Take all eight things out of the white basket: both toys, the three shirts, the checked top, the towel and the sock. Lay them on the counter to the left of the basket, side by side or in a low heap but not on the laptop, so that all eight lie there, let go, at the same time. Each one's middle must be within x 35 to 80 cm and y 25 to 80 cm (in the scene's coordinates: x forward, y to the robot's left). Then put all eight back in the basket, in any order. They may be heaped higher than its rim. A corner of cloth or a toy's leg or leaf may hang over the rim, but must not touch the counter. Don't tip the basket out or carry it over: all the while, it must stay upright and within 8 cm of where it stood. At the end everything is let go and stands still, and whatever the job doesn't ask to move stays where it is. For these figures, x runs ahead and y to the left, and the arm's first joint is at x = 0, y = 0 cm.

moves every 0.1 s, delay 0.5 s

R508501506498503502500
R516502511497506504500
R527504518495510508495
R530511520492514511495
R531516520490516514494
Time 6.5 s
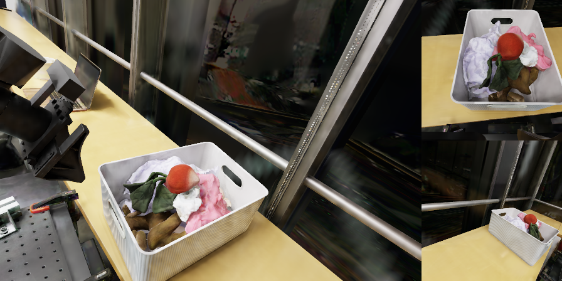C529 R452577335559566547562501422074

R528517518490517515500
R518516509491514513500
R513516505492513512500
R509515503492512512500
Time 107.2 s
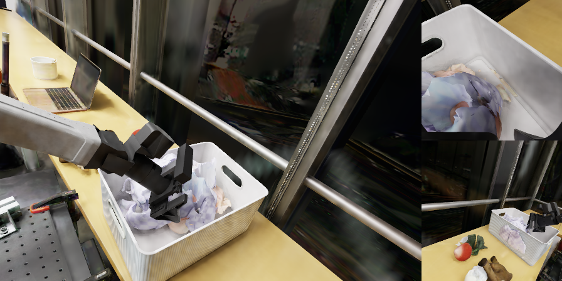C529 R505613352578561513505515401065

R495504503497496502500
R494507502496495503500
R492509502495495503500
R491512501494494504500
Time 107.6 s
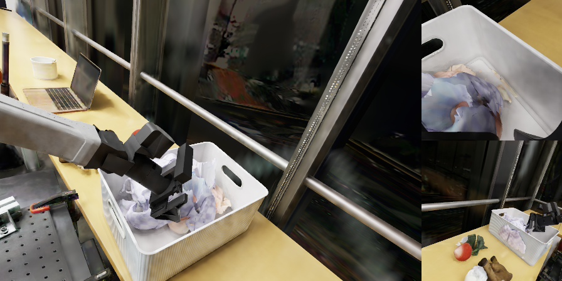C529 R505613352578561513505515401064

R490514501494494505500
R489517500493494506500
R489517500494495506500
R489516500495496506500
R489517501495496506500
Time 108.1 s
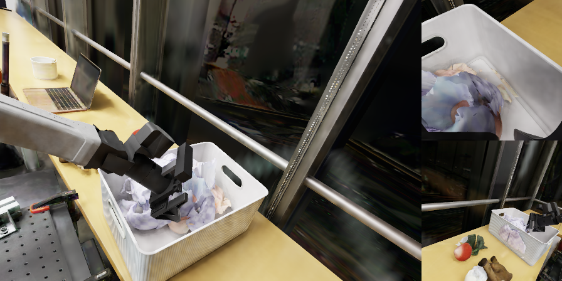C529 R505613352578561514507513401064

R489517501495496506500
R489517501495496506500
R489517501496497506500
R489516500496497506500
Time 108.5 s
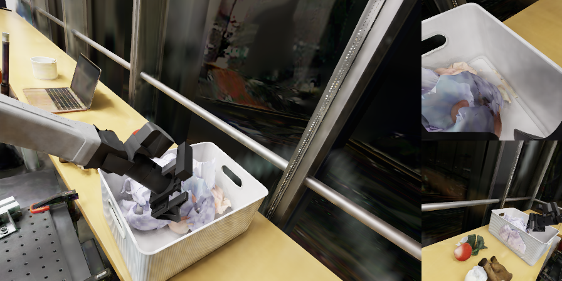C529 R505613352578561514509511401064

R490516500496497506500
R490516500496497506500
R490515500497498506500
R490515500497498506500
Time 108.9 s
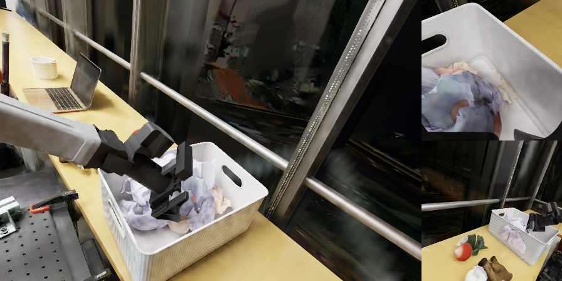C529 R505613352578561514510510401064

R491515500498498506500
R492514500498499505500
R492514500498499505500
R492514500498499505500
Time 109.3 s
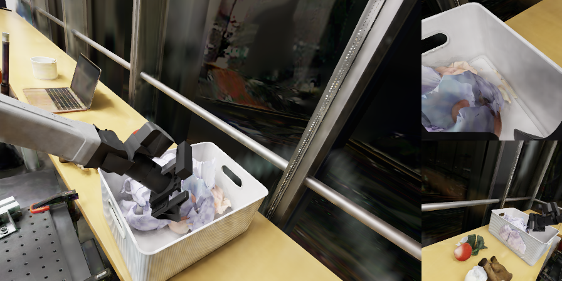C529 R505613352578561514511509401064

R493514500498499505500
R493514500498499505500
R493514500498499505500
R493514500498499504500
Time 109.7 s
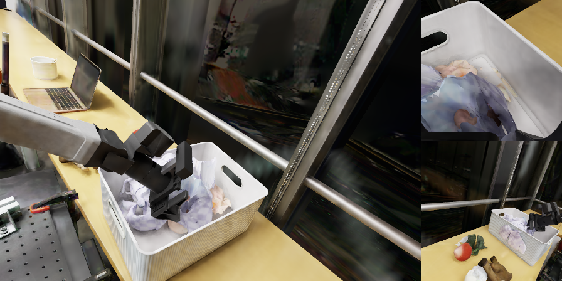C529 R504613352577562514511509401064

R493514500499499504500
R493514500499499504500
R493514500499499504500
R493514500499499504500
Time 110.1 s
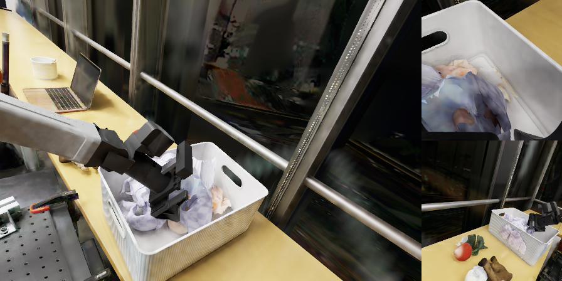C529 R504613352577562514511508401064

R493502500498497506500
R492489499497496508500
R490472498496493510500
R491456496496491510500
R489449494496489511500
R487447492497488511500
R485455490497487510493
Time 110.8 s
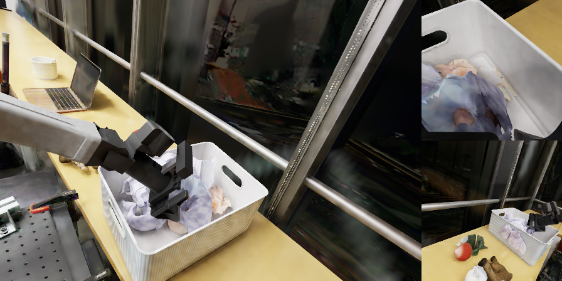C529 R503613352574565514512507401064

R484463487497487510493
R482473485496487510494
R486477483495488508500
R493480483497493504500
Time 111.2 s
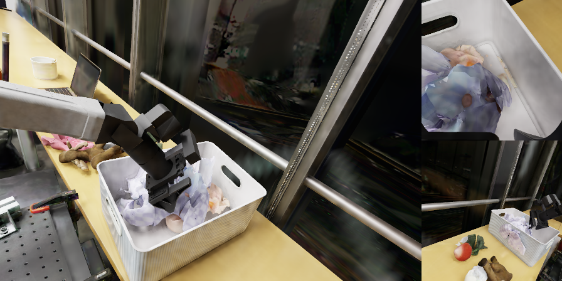C529 R497604352560578516525501403064

R495482482496494503500
R496484482496495503500
R497484482496495502500
R499485482496496501500
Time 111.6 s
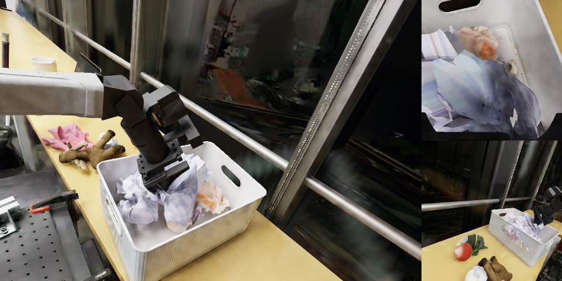C529 R488597352543587522541503409049

R503485484498498499500
R504485484498499498495
R506485485498499497495
R506484485497498497500
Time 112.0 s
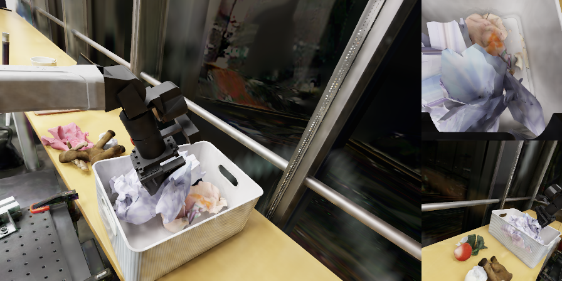C529 R484596351535591522548503412051

R507483485497498496500
R509484486498499495500
R511484487499501494500
R513484488499502493500
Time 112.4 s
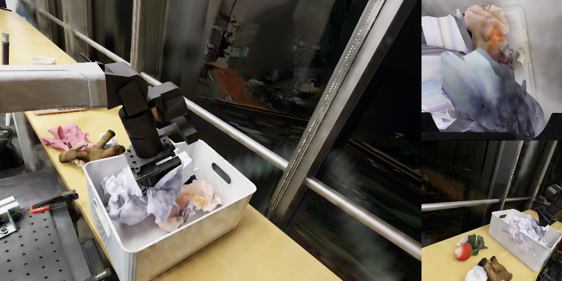C529 R480596349528594522553504415047

R515484489500503492500
R516485490500503491500
R517485490500503491500
R516485490500503492500
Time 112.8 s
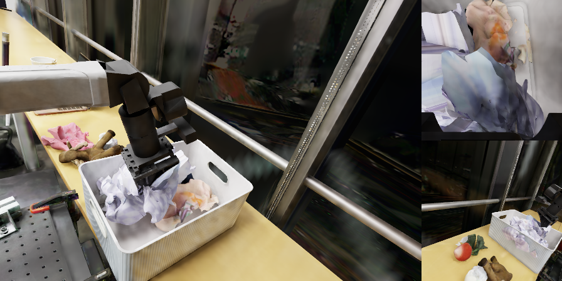C529 R478595348524595521556504417047

R515486490500503492500
R513487492500502493500
R510490494500502494500
R508490496500501494500
R506490499500501495500
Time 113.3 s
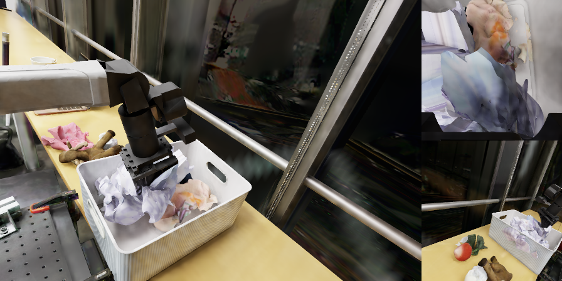C529 R478595348523595521557504418047

R503491501502501497500
R502493502502502498500
R501495503503502499500
R501497503
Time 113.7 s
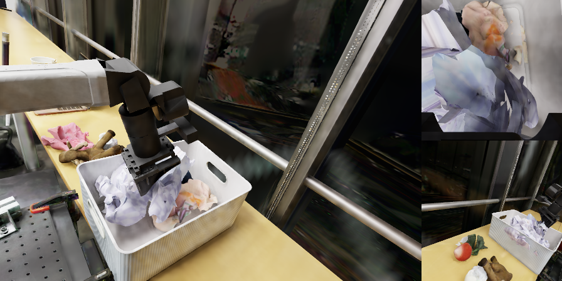C529 R480594346526595519556501417047

R502499504
R502501504
R502502504
R502503503
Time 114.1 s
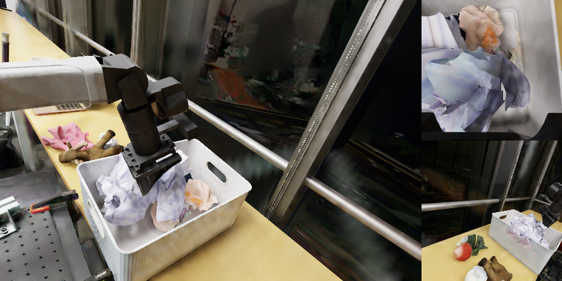C529 R480592345528594519557499418047

R503503502
R503503502
R502503502
R502503502
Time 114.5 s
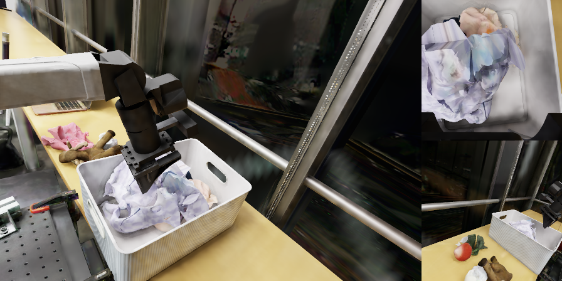C529 R480591345529594519556500417047

R501503501
R500503501
R500503500
R500503500
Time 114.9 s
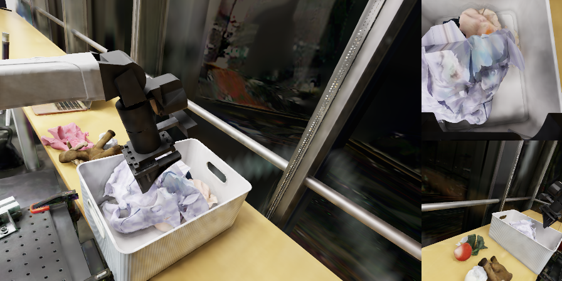C529 R481591345529594520555500417047

R500503500
R500503500
R500503500
R500503500
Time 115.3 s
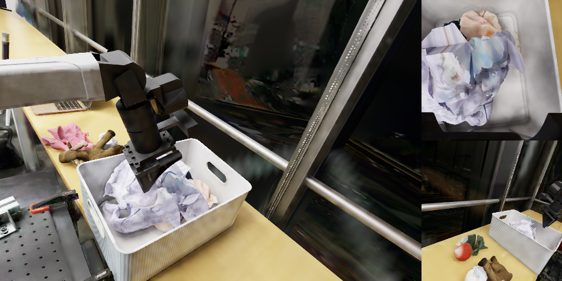C529 R481591346530593520555501417047

R500503500
R502506501501503498500
R505508503503506495500
R507511504505509492500
R510502506508512487500
R515491509510513482505
R520485511511514479505
R522487511511515479505
R520492512510515480500
R518498512509514481500
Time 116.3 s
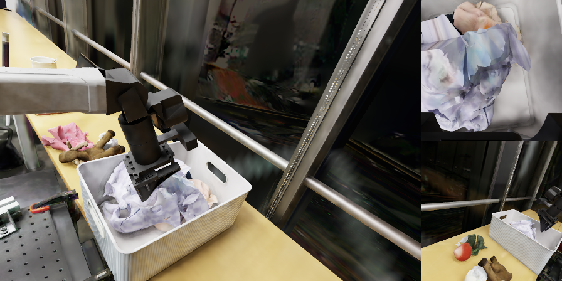C529 R480600346529594519550502413047

R517499512509514481500
R518503511509514480500
R520504510509514480500
R519504509508512482500
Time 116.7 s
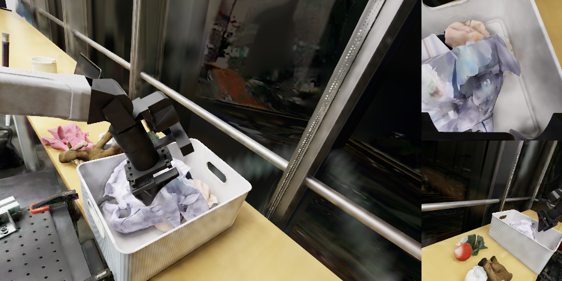C529 R485601347545587522538503408052

R518502508506509484500
R514501506505506487500
R510501506503504490500
R507502505502503492500
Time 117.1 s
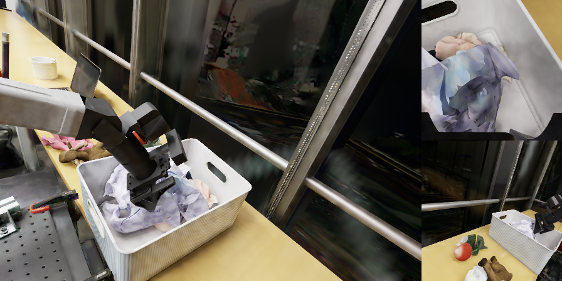C529 R487609349557580520527504404052

R504503504501503494500
R502504502501503495500
R501507501500502496500
R501509500500502497500
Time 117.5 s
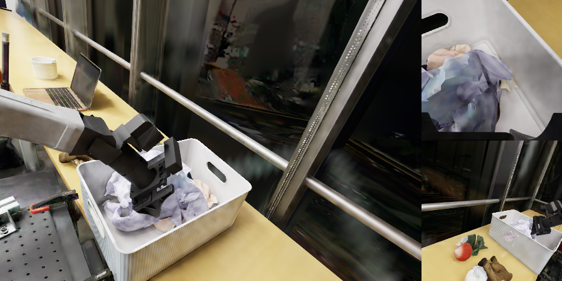C529 R491613350565573519522506403052

R501511500499502497500
R500512500499502498500
R499511500499502498500
R498511499
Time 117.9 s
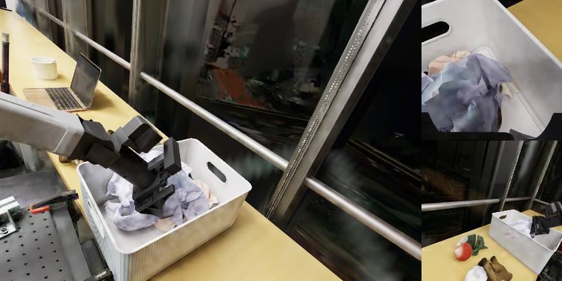C529 R493614352569569520521507402052

R498511499498502500460
R497510499497502500460
R496510498497502501462
R496509498497502501483
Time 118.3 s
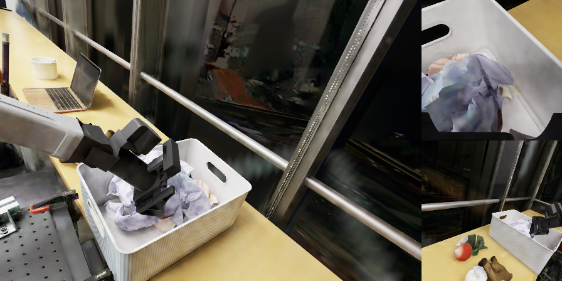C529 R494614352571567521521508402052

R496507498498501501488
R497506498499501501488
R498505498499501501488
R499502499
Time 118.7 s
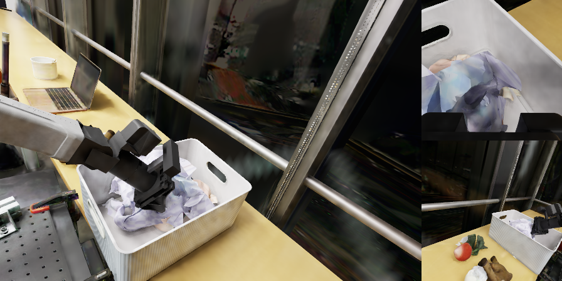C529 R494615352572567520520508402013

hold
hold
hold
hold
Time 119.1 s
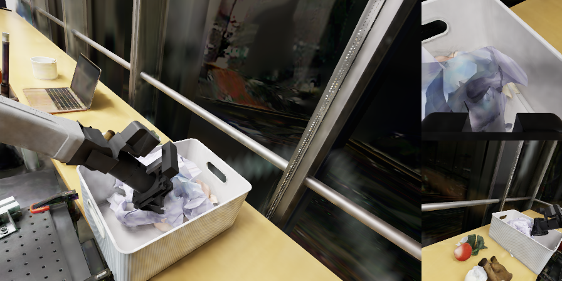C529 R493616352571567518520506402013

R501486500
R503473500499499500490
R505453501499498499490
R507436502499497497490
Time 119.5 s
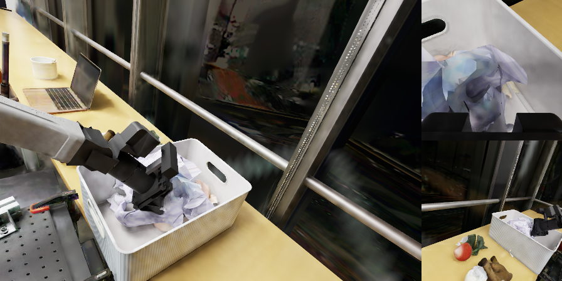C529 R493617352572567518519506402013

R506425502498495496490
R503420502498494496490
R500416503498492495490
R498416502496491494490
R494421501494489494490
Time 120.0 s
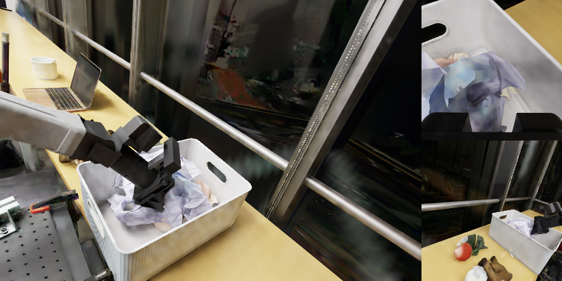C529 R495609352572568516518504402013

R492426501493488493490
R491438502492487494491
R491450502490487495491
R492472500491490498491
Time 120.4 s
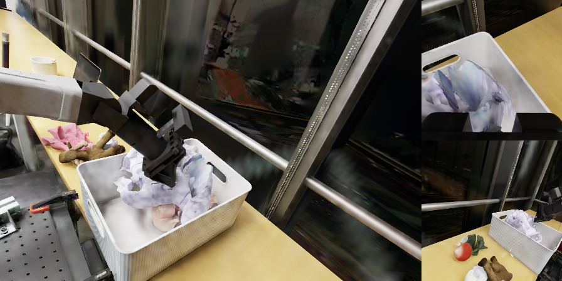C529 R498587354575564518522502402012

R492489499492492501492
R491500498493494502492
R494500499495495501492
R495496501497495500492
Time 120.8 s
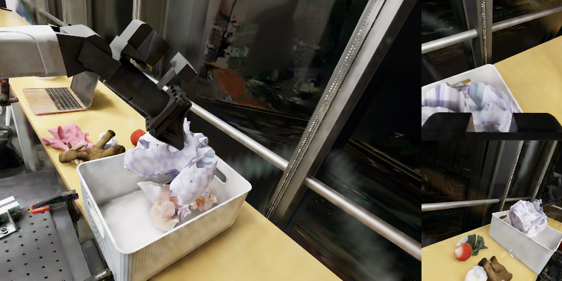C529 R498562355580556523529498404009

R496492501498495499492
R497492502499496499492
R498491502500497498492
R500493502
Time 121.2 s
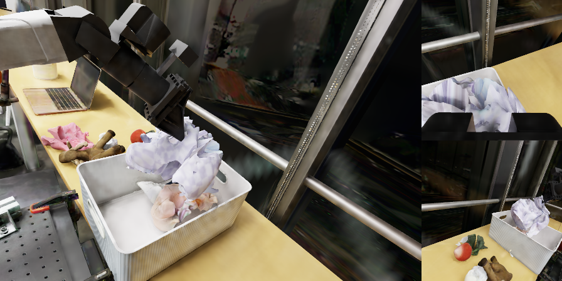C529 R498561354578558522532493405009

R500497502
R500497502
R500497501
R501497501
